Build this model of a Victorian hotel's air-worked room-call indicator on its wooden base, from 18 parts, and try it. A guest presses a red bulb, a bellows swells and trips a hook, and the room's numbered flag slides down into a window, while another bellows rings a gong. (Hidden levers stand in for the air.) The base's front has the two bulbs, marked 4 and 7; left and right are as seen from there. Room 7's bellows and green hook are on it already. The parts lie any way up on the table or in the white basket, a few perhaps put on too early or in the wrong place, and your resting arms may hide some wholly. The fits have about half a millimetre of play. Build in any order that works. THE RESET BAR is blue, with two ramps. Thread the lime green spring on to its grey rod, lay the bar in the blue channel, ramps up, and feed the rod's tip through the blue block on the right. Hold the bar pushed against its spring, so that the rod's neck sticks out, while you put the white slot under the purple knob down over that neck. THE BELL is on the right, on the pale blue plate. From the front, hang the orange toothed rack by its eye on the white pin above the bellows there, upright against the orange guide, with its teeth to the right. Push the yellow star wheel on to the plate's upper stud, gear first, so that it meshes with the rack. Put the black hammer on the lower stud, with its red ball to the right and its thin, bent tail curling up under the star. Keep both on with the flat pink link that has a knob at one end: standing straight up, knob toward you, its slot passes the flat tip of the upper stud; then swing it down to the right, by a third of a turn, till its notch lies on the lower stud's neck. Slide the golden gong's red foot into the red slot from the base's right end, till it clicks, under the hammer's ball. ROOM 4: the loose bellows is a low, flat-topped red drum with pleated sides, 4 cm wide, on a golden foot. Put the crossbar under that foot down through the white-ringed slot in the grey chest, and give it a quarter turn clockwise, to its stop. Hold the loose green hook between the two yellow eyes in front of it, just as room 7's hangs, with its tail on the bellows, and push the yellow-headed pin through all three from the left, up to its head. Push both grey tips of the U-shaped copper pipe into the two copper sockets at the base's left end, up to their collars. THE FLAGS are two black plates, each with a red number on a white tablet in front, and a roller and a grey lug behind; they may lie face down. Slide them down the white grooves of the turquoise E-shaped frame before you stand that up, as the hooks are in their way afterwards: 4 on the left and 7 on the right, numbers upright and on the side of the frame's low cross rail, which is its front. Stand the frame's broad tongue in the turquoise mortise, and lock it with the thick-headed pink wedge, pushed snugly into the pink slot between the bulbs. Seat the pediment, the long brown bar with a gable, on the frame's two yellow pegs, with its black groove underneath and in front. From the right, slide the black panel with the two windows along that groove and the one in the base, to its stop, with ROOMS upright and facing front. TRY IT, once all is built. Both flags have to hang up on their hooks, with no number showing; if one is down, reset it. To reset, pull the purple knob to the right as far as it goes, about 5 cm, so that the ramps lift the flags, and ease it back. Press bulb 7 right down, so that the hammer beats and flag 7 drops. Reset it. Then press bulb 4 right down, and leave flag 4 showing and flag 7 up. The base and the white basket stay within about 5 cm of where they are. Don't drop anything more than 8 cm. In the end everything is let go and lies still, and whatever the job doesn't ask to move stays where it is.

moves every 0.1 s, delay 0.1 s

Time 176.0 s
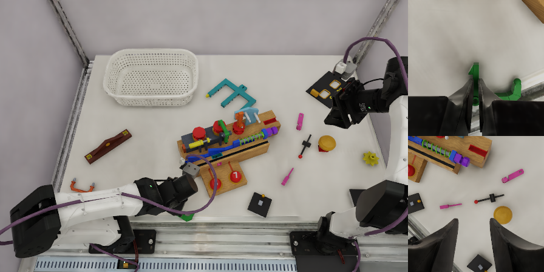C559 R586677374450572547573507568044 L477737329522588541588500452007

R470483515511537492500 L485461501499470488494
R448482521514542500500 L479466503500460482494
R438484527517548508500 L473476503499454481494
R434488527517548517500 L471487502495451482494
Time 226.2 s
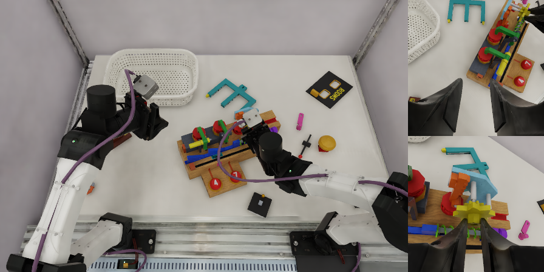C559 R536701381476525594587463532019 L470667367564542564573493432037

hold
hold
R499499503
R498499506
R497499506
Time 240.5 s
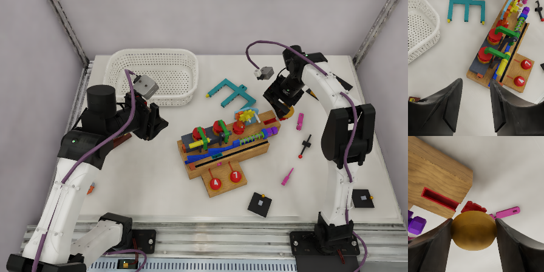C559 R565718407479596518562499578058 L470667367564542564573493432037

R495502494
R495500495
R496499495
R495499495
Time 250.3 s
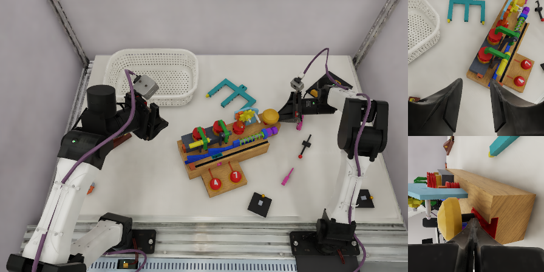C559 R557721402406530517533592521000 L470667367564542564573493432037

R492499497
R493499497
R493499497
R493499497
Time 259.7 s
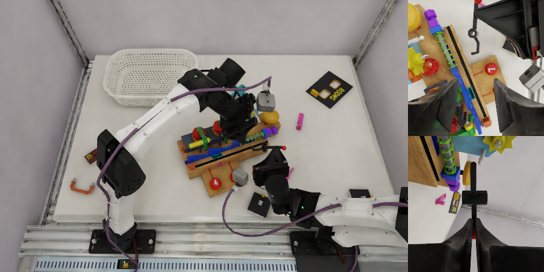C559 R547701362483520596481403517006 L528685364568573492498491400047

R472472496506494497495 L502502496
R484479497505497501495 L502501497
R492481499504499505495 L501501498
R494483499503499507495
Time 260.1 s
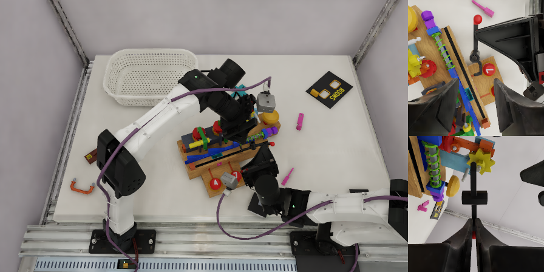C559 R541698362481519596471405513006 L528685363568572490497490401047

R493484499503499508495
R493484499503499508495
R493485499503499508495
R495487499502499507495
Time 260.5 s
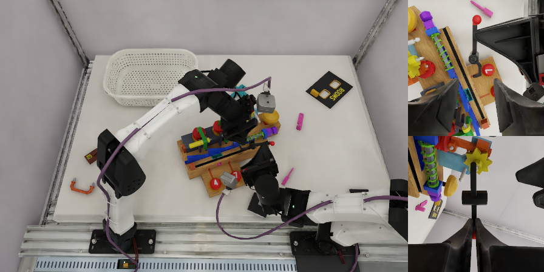C559 R540696362479517596474404512006 L528685362568572490496489401047

R498492499501499504495
R500496499
hold
hold
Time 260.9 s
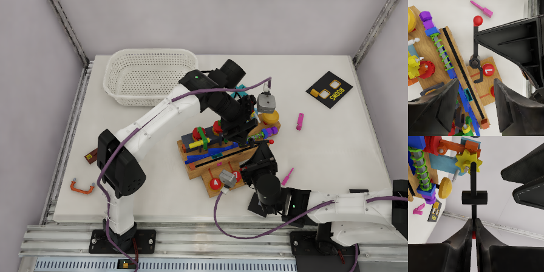C559 R540693362478515596477403510006 L528685362568572490496489401047

hold
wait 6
L507505502501499500500
L514510503502499499500
L517515502
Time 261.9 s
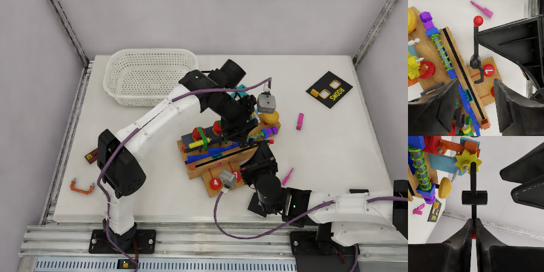C559 R540693362478515596477403510006 L530686362569572490495490401047

L516517502
L513515503501497500500
L511512504501497500500
L507508504501497500500
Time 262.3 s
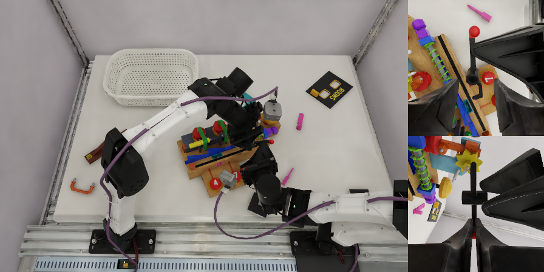C559 R540694362478516596477403510006 L534692361569572488493490401047

L504505504500497501500
L501502504500497501500
L500500505501497501500
L500498504501497501500
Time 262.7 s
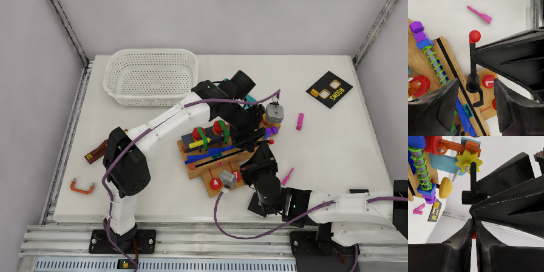C559 R540694362478516596477403510006 L535694361568572488493490401047

L500497504501497500500
L500497504501497500500
L500497503
L500497502501499500494
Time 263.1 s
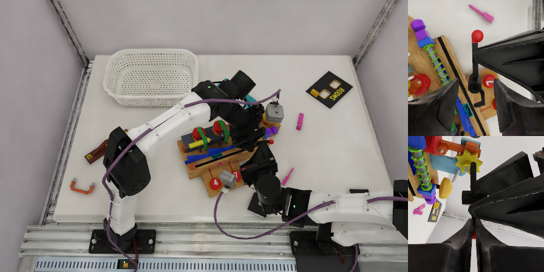C559 R539694362478516596477403510006 L535694362568573490495490401047

L500497501501499500494
L500497501
L501497500
L501497500
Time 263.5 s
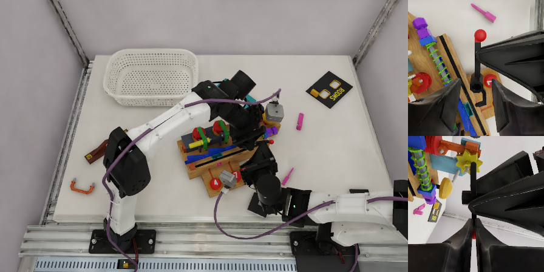C559 R539694362478516596477403510006 L535694362568573491497490401042

L501497500
L501497500500501499464
L501497500500501499464
L500497500500501499475
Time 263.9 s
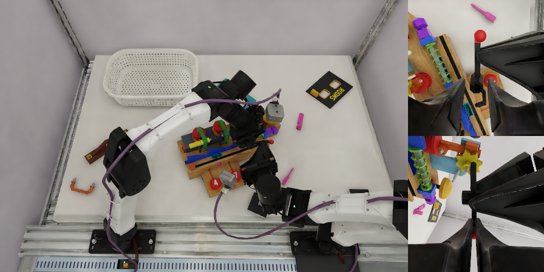C559 R539694362478516596477403510006 L535694362568573490497490401016

L500498501500500499491
L500498501500500499491
L500498500500501499491
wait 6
L501498499
hold
hold
hold
hold
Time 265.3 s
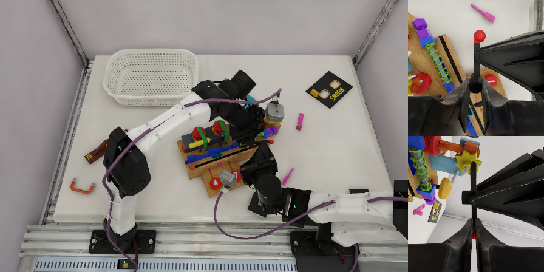C559 R539693362478515596478403510005 L535693362568573490496490401016

R501501501500500500525
R501501500500500500525
R501501500500500500521
L498504501
L497506501500498502490
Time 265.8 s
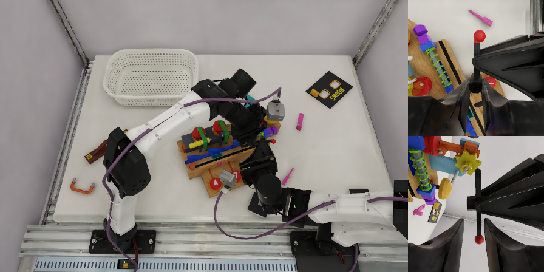C559 R539693362478515596478403510029 L536692361570571489494490401016

L497506502500498502490
L498506501500498502490
L497507501500498503490
L497507500500498503490
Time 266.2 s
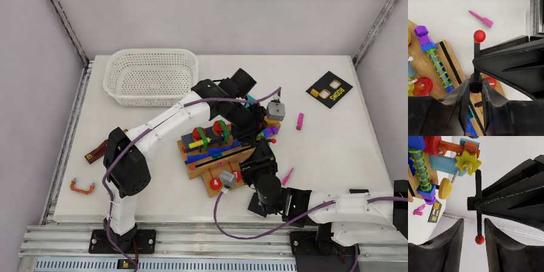C559 R539693362478515596478403510029 L536691361570571489494491401016

R504502496500502499500 L496506501500498503490
R507502492499503498500 L497505501499498502490
R512502483499504497500 L498502501
R517502475499506496500
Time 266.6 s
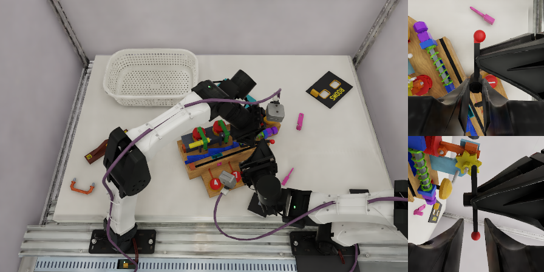C559 R539693360477516596477403511029 L535693362569572490495491401016

R525513465495506491500
R532527459490505485500
R534514473479507489500
R534493490470510495500
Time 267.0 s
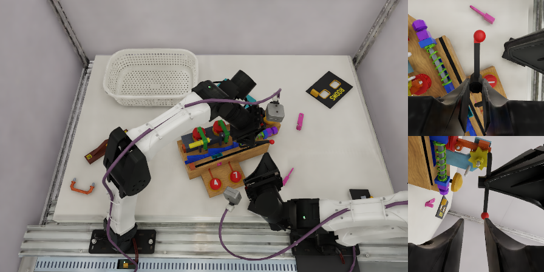C559 R542699348475526593471406518029 L535693362568572490496490401016

R545479506463518504500
R557481511457522509500
R567497503454523510500 L500499501501500500490
R565510491453520511500 L501499502
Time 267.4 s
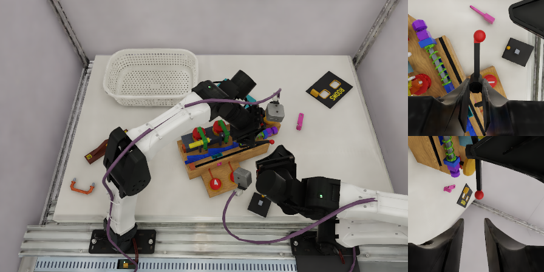C559 R556688354490552585493415552029 L535693362568572490496490401016

R554513479454517516500 L503498508509500500490
R545508472457517522500 L506498514516500499490
R534502467463516529500 L511496522528500499490
R524497465468516534500 L515492526537501498490
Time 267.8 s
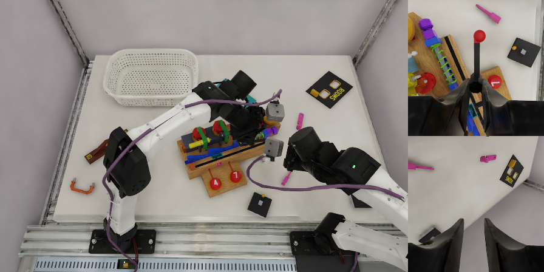C559 R575689351496579561526442577029 L536696365567574497498498400016

R514491466475515539500 L520483529547501497490
R506485469481515542500 L524475533554500496490
R500478477491514544500 L525470537557497496490
R495473484498513545500 L527467540559494495490
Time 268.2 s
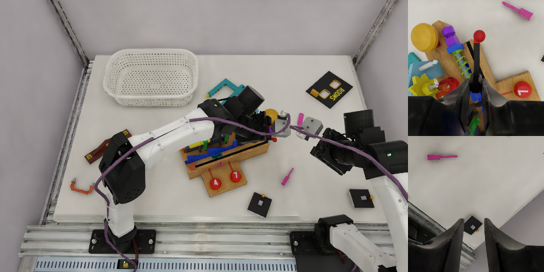C559 R586686344481584550566473570029 L541698369566571524494537407016

R496469493506514542500 L525465540558491495490
R498465500512514539500 L523461538558487495490
R500467504516513532500 L519455533557483494490
R503470506516511526500 L516454528555479493490
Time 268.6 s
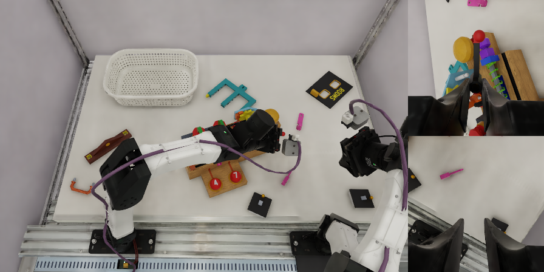C559 R592678343471571565589494546029 L548695375565550557497577436016

R499476505513506518500 L510466519551472494490
R497480505510503512500 L502479511547467495490
R493485504507498508500 L494497499540461496490
R492488503505497505500 L487509490534457496490
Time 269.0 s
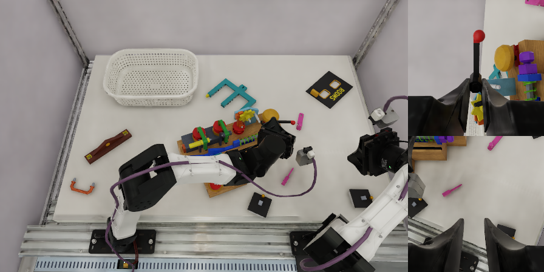C559 R594675344470561573593501537029 L554693377551516584507597477016

R493490502504497504500 L485526492525461496490
R493491502504497504500 L487536497517467496490
R494491502503497503500 L482520512510476494490
R494491502503498503500 L478502522506482493490
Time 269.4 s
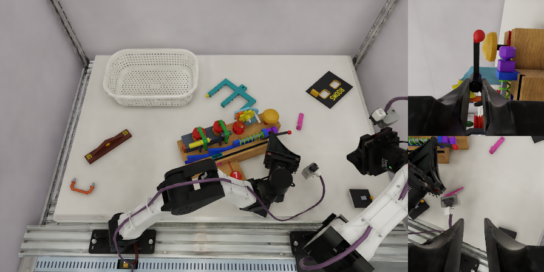C559 R594674344469560574593502538029 L554711375526499597505600500016

R495492502502498503500 L481487520504488492490
R496495501502499503500 L488483516503492492490
R497498500 L495487507502496495490
L500491501502498497490
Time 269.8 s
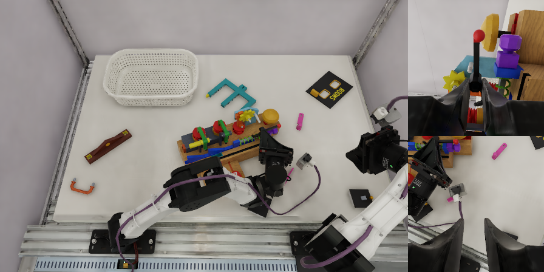C559 R593672344466557575592503539029 L548709381515496599509600503016

L503491499502499497490
L503492499501499497490
L503493499
L502497499
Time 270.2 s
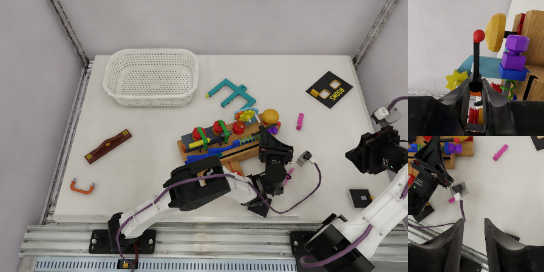C559 R592672344466557575592504539029 L548707381514494599512599504016

L502500498
L501501499
hold
hold
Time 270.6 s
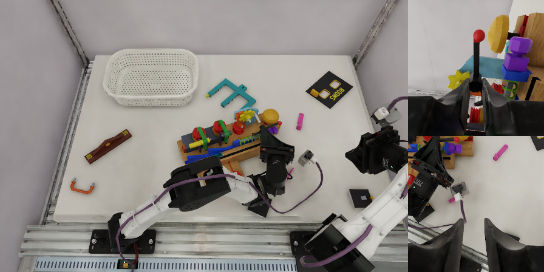C559 R592672344466557575592504539029 L548707381514494599512599504016

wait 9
L500500504
L499500508501501500490
L498500509
L498500508
L498500507
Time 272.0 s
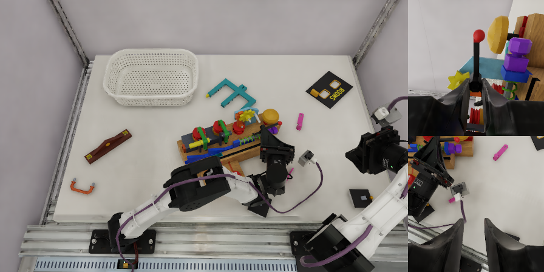C559 R592672344466557575592504539029 L548707381515494599512599504016

L498500506
L499500504
L499500503
L499500503
L499501503
